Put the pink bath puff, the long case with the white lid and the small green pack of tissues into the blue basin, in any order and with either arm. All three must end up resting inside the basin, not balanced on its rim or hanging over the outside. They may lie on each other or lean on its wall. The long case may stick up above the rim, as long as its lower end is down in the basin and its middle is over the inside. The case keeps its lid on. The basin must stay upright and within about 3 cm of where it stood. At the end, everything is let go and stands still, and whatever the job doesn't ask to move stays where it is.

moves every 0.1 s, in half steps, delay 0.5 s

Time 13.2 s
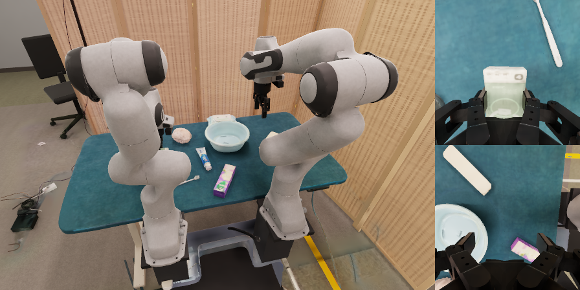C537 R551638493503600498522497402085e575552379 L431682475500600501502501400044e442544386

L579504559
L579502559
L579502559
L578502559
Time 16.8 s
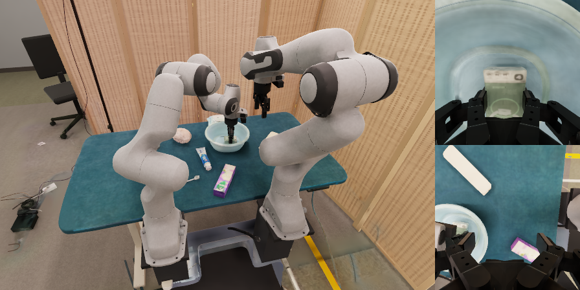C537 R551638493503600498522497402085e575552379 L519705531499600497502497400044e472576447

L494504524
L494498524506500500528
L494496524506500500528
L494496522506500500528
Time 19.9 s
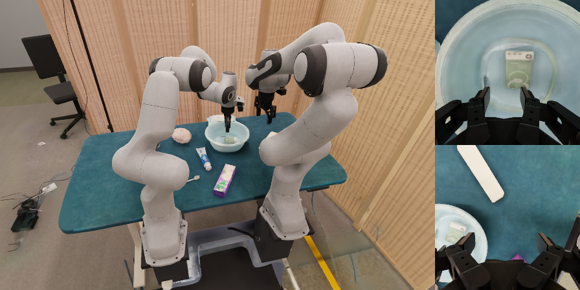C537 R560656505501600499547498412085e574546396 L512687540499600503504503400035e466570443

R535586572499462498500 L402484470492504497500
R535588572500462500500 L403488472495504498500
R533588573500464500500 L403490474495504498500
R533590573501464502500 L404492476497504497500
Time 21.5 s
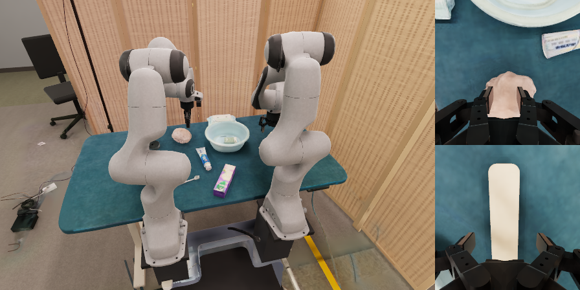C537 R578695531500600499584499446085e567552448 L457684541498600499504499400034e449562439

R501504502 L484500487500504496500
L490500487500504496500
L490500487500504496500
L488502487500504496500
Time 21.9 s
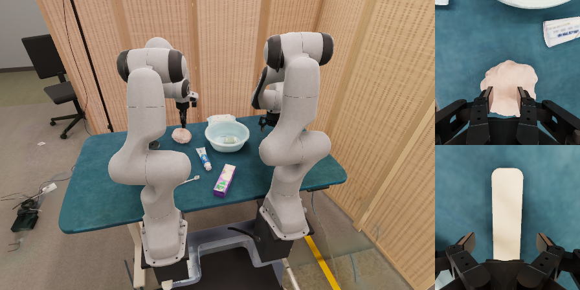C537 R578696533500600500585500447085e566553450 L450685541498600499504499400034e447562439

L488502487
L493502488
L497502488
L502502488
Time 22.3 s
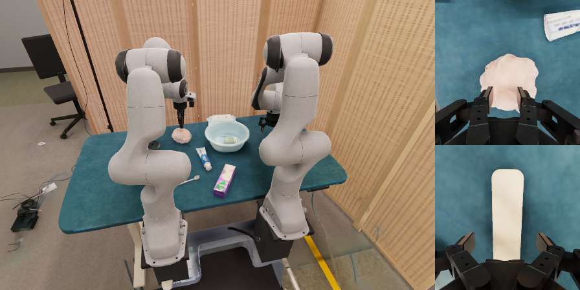C537 R578697533500600500585500447085e566553450 L448685541498600499504499400034e446562439

L502502488
L502500488
L501498491
L501494493
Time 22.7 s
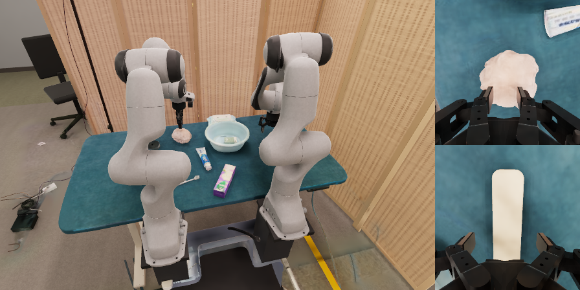C537 R578697533500600500585500447085e566553450 L446685541498600499504499400034e446562439

L502492495
L503492497
L501494497
hold
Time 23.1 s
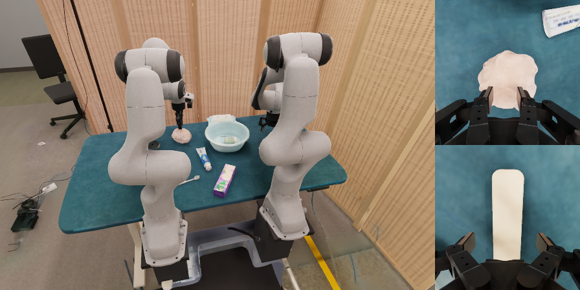C537 R578697533500600500585500447085e566553450 L446686540500600499502499400034e445562439

hold
hold
hold
hold
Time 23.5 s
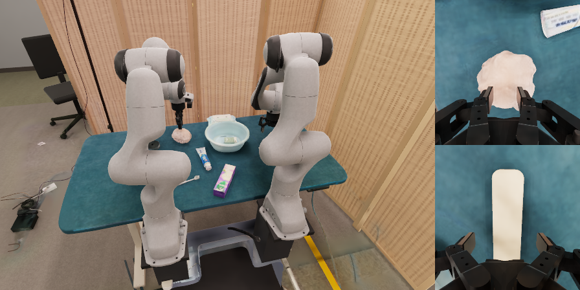C537 R578697533500600500585500447085e566553450 L447685540500600499502499400034e446562438

hold
R500522496
R500546494
R500564496
R502578495
R506572498
R504560500
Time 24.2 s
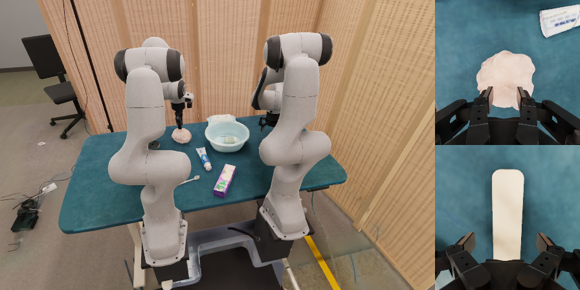C537 R578697533500600500585500447085e566554451 L446685539500600499502499400034e446561437

R503542503
R503526507
R502516510499498498460
R502512510499498498460
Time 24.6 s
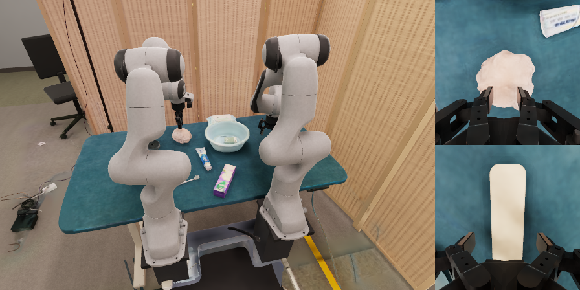C537 R577704532499600500584501446085e566556455 L446685539500600499502499400034e446561437

R504510509499498498460
R503512507497498499460
R502512506497498499460
R501510504497498499460
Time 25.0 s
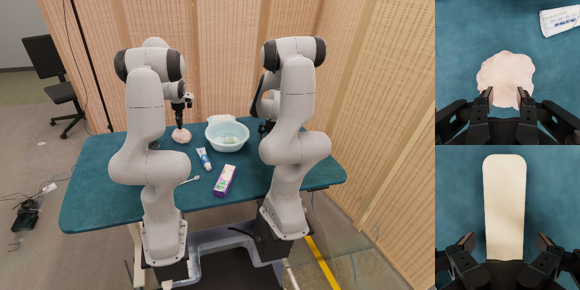C537 R577708531500600500584500446083e565558458 L446685539500600499502499400034e446561437

R502510499497500499460
R502510499497500499460
R501510497497500499460
R501510497
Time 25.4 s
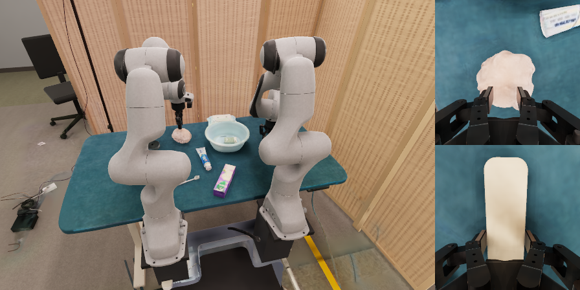C537 R578708533500600500585500447048e565558459 L446685539500600499502499400034e446561437

R501510497
R501510497
R501510497
R501480497
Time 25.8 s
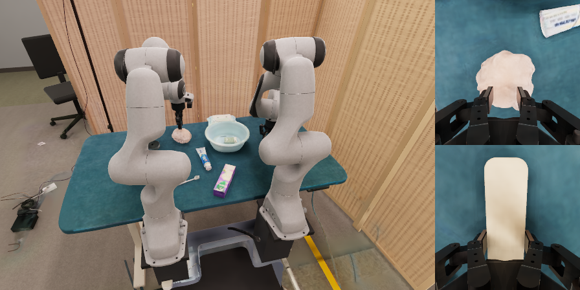C537 R578708533500600500585500447048e565558458 L446685540500600499502499400034e446561438

R501452497
R501422497
R502396495
R499406492
R497428486
R497454482
R497474477
R497482477
R496482480
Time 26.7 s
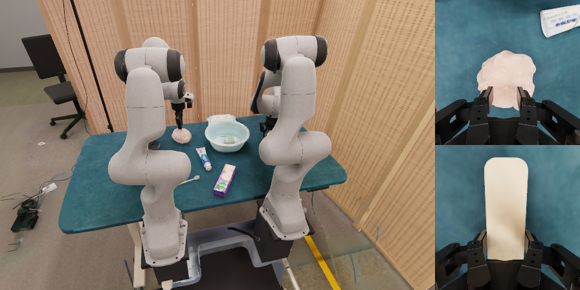C537 R578700535500600499586500449048e566556456 L446685540500600499502499400034e446562438

R497484486
R499486492
R501492497
hold
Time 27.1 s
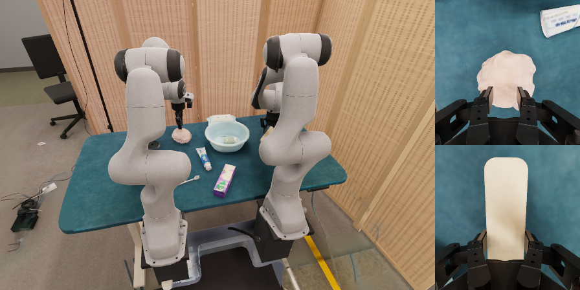C537 R578697535500600499585500448048e566554452 L446685540500600499502499400034e446562438

hold
R501504504
R501504504
R501504504
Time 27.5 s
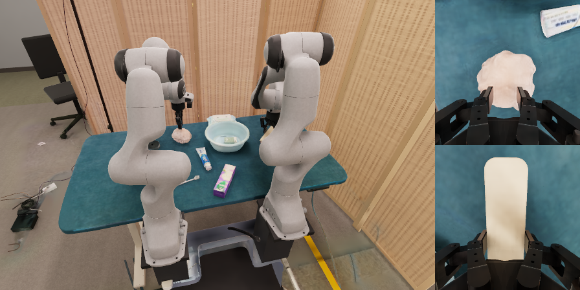C537 R578695533500600499585499447048e566553449 L446685540500600499502499400034e446562438

R501504504
R501504504
R501504504
R501504504
R501504504
R465476503
R431448504
R394426504
R371410502
R374416498
R388430495
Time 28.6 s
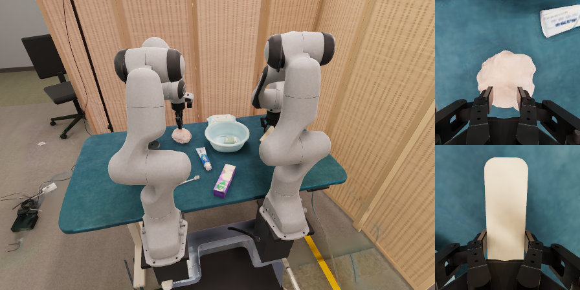C537 R578694532500600499585499447048e566552448 L446685540500600499502499400034e446562438

R403444494
R409460493
R408470496
R404474497
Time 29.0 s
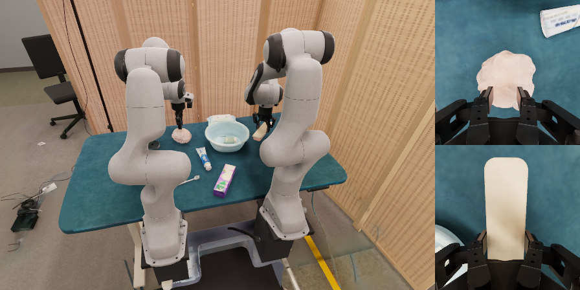C537 R564687534501600498585498447048e565550444 L446685539500600499502499400034e446562438

R402482498
R400490499
R401498501
R406518503
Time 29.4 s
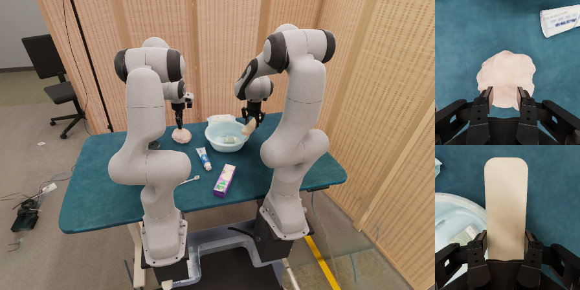C537 R547679533501600499585499447048e563549439 L446685540500600499502499400034e446562438

R410538506
R417548507
R440554511
R463552515
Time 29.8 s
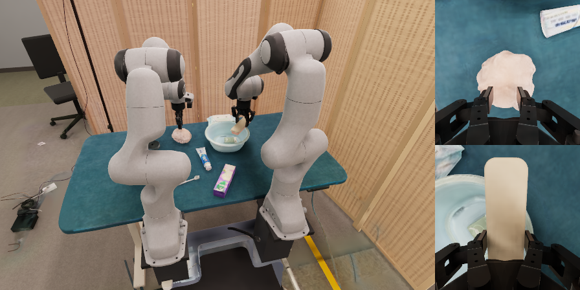C537 R534677532500600499585500447048e560549438 L446685540500600499502499400034e446562438

R480554514
R489554515
R490540513504502505490
R488536513504502505490
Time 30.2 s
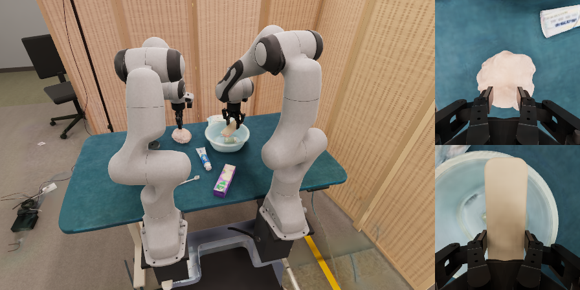C537 R520682531501600498585498448048e555551442 L446685540500600499502499400034e446562438

R487532512504502505490
R489530511504502505490
R488528509504502505490
R488526509502502506490
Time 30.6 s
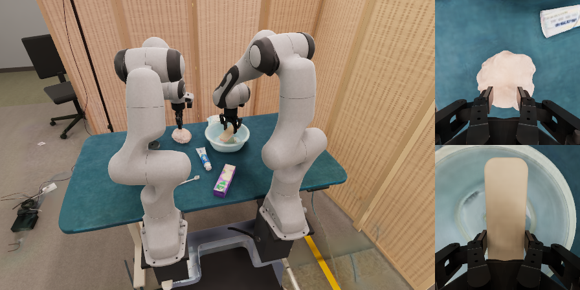C537 R519690531502600498585497448048e552554447 L446685540500600499502499400034e446562438

R488524509502502506490
R487516510502502506490
R487514510502502506490
R487514510504502505490
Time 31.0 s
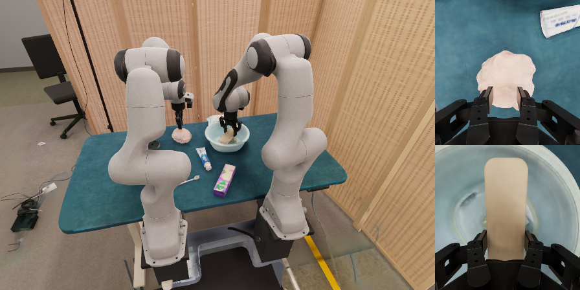C537 R519694532502600498585497448048e551555450 L446685540500600499502499400034e446562438

R487514510504502505490
R487512510504502505490
R487510510502502506524
R487506510502502506524
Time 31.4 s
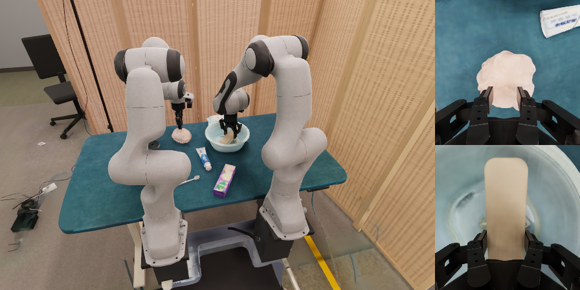C537 R520697531503600498585497448048e550557452 L446685540500600499502499400034e446562438

R487504510502502506524
R487502510502502506517
R488502509502504506508
R490502506502504506500
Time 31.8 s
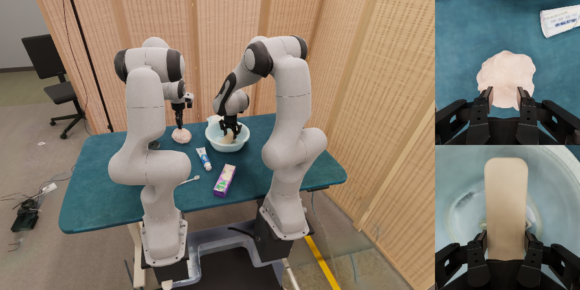C537 R520699532503600498585497448048e550557453 L446685540500600499502499400034e446562438

R495504504
R499502503
R500502500
hold
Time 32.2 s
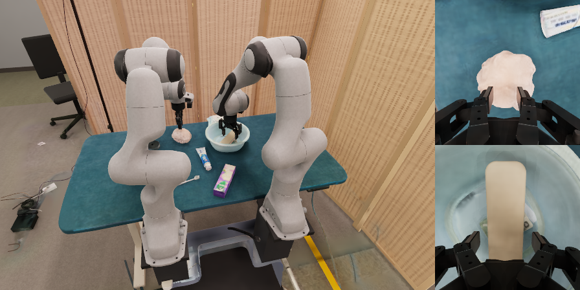C537 R519699532502600499585497448072e549557453 L446685540500600499502499400034e446562438

hold
hold
hold
hold
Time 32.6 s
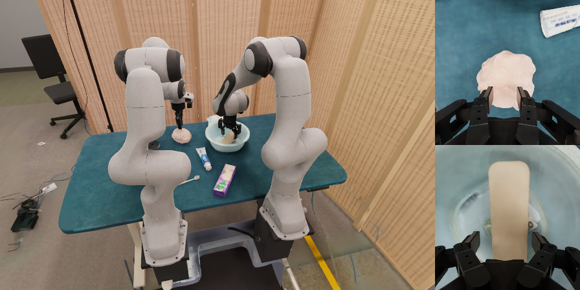C537 R518699533500600499584499446072e550558453 L446685540500600499502499400034e446562438

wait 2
R500468500 L499524498
R500440500 L499550496
R514416492 L499564496
R531400481 L497572499
R554402468497498499513 L498562505
R575410455497498499513 L499550507506500500500
R590422445499498496509 L499532509506500500500
R596432438 L500520511506500500500
R597438435 L500512511506500500466
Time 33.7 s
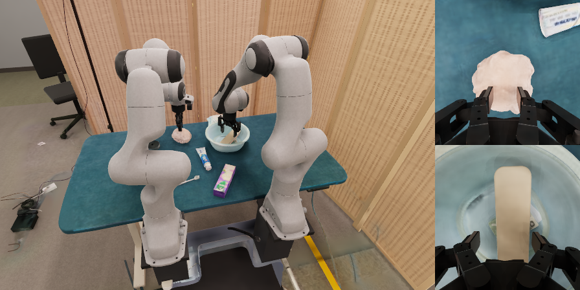C537 R517694534499600500584501446072e551556451 L446689538500600497502497400034e446563439

R597440435 L500508511508500499466
R597442435 L500508511508500499469
R597444435 L500510511506500500477
R597446435 L500510504504500500486
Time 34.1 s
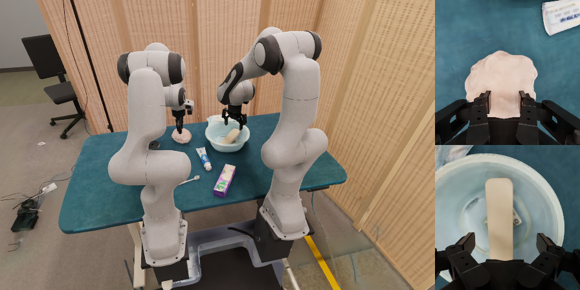C537 R525683532498600501584502446085e557551442 L446695538500600496502496400034e445565442

R596448434 L501510502504500500491
R571460446 L501508502503500501493
R565464448 L500484500500500500494
R558468451 L500464500500500500494
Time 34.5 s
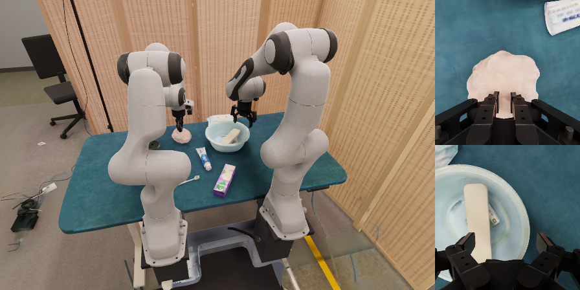C537 R537675527499600501584501446085e563547432 L446695538500600498502498400012e445566442

R559470453 L500450500500500500494
R548476459 L499450498
R543478461 L500444496
R537482464 L499444492
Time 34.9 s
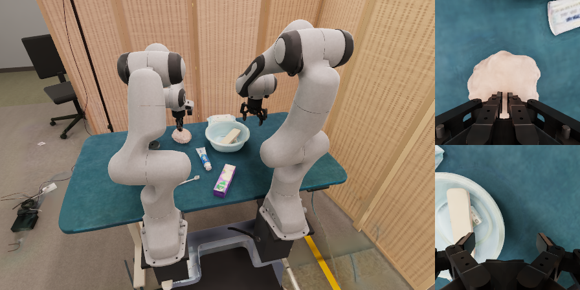C537 R550669521499600501584502446085e569545421 L446696539500600499502499400006e445565442

R535484464 L499446487
R534486467 L500450485494500500495
R532486468 L500452485494500500495
R532488468 L500456485494500500495
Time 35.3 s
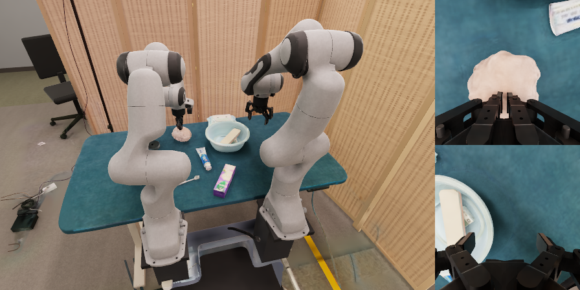C537 R555666519499600501584502446085e571544416 L446693540500600501502501400006e445565441

R530488468 L500456485494500500495
R530488468 L500456485494500500495
R525490471 L500462485494500500495
R521492472 L500468485494500500495
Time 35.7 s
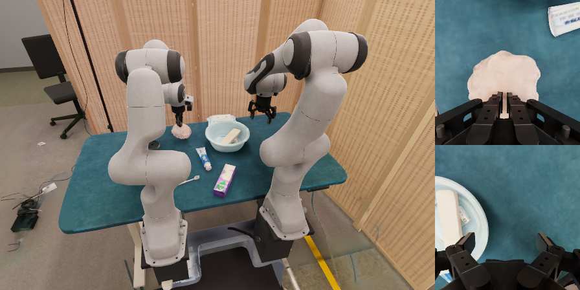C537 R558664517499600501584502446085e572544413 L446689541500600502502502400006e445563439

R518494475 L500474485494500500495
R516496476 L500476483491500499495
R516498476 L500476483491500499495
R516498476 L499478487494500500495
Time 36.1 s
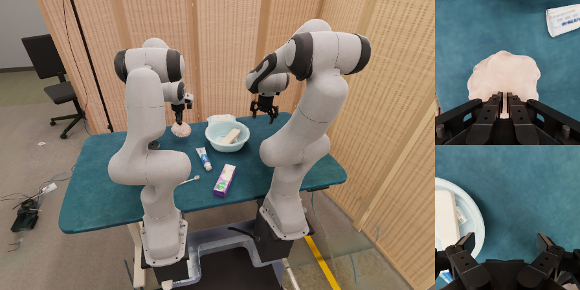C537 R561663516499600501584502446085e573544411 L446686541500600503502503400005e445562438

R512496480 L500482494
R506496487 L501492497
R501496493
L500506500
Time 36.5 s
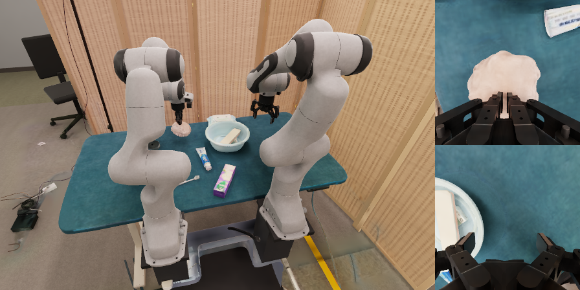C537 R561662516499600501584501446085e574544410 L446685540500600501502501400005e445561437

L501506502
R496502501 L501506502
R497502503 L501506502
R497502503 L501506502
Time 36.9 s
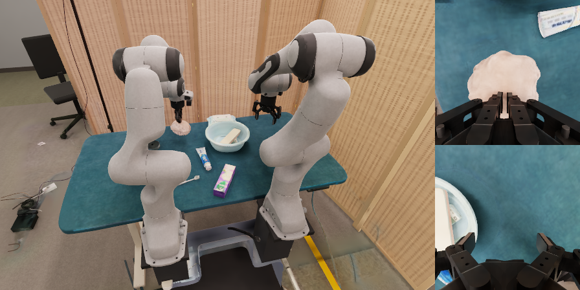C537 R563662513500600500585500447085e574544408 L446681539500600499502499400005e446560436

R497502503 L501506502
R499502503 L501504504
R499502503 L500504504
R500502504 L500502504
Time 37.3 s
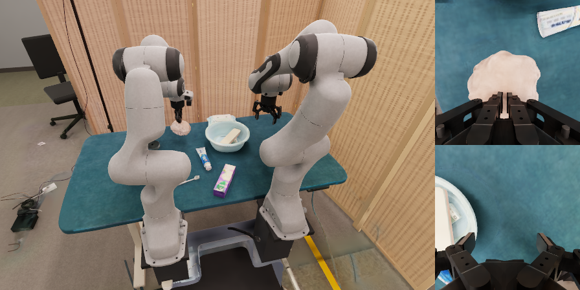C537 R563662512500600500585500447085e575545407 L446681539500600499502499400005e446560435

R500502504 L500500504
R500502504 L500498504
R500502504 L500498504
R500502504
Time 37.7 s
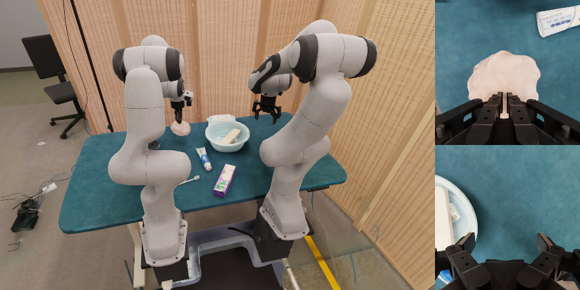C537 R563662512500600500585500447085e575545407 L446682538500600499502499400005e446560436

R500502504
R500500504
R500500504
hold
hold
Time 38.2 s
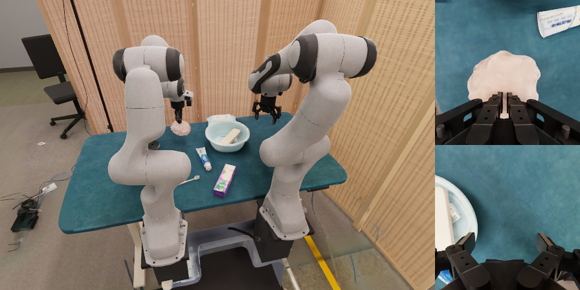C537 R563662512500600500585500447085e575545407 L446682539500600499502499400005e446560436

hold
hold
hold
L538478502
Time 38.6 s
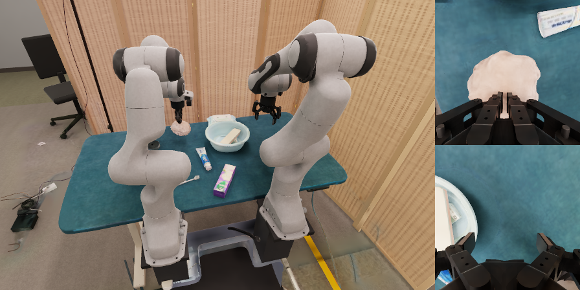C537 R563662513500600500585500447085e575544407 L446682539500600499502499400005e446560436

L577456504
L600446503
L606442496
L598444491
L586452489
L582458489
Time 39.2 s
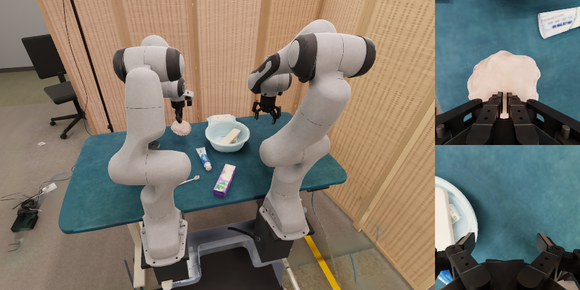C537 R563662513500600500585500447085e575544407 L448681540500600500503500400005e446560436

L581464487
L584472488
L589478490
L590484492
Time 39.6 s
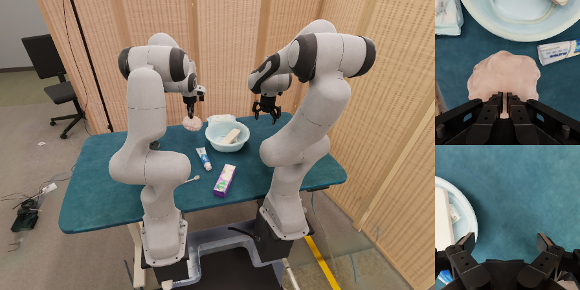C537 R563662513500600500585500447085e575544407 L467674542501600501502501400005e451559435

L589498497
L590510499
L586520500
L575540500
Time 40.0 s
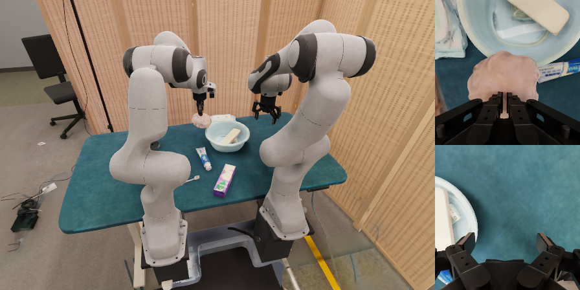C537 R563662513500600500585500447085e575544407 L478671542501600501502501400005e454559434

L561552502
L545558504
L533554506
L521546509
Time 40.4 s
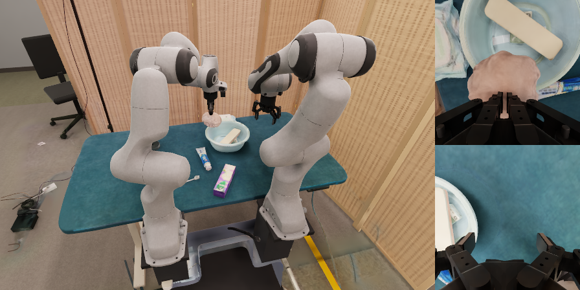C537 R563662513500600500585500447085e575544407 L493670541501600502502502400005e458561435

L512538508
L506530509
L502520506
L502516506
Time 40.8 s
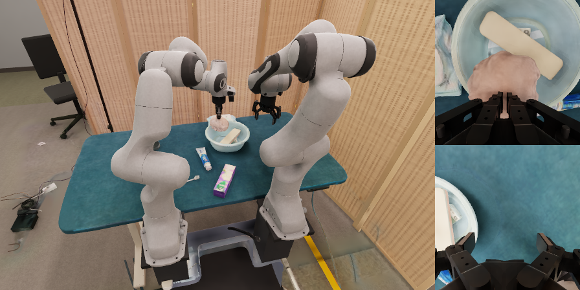C537 R563662513500600500585500447085e575544407 L503677541500600499502499400005e462565439

L502514506
L502516506
L501514504
L501514504
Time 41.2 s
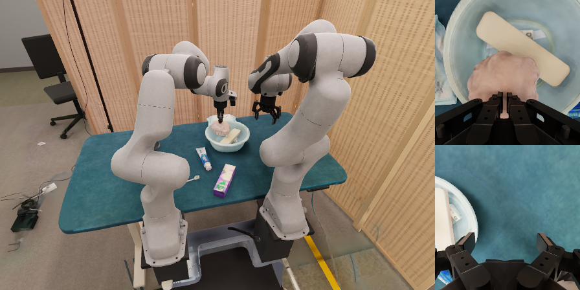C537 R563662513500600500585500447085e575544407 L504684541500600498503498400005e463568443

L501514504
L501514502502500499531
L501512502502500499531
L501512502502500499529
